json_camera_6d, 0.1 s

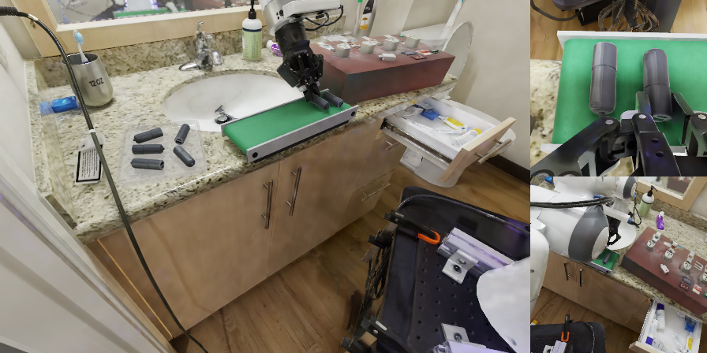R 115 -201 628, 38 92 11, -81 39 -45, 21. Camera 354, 4 -71 -70
{"arm": {"position": [0.115, -0.201, 0.628], "rotation": [0.455, -0.075, -0.887, -0.807, 0.385, -0.447], "gripper": 0.021}}

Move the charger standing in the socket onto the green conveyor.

{"arm": {"position": [0.118, -0.201, 0.626], "rotation": [0.448, -0.077, -0.891, -0.809, 0.390, -0.441], "gripper": 0.000}}
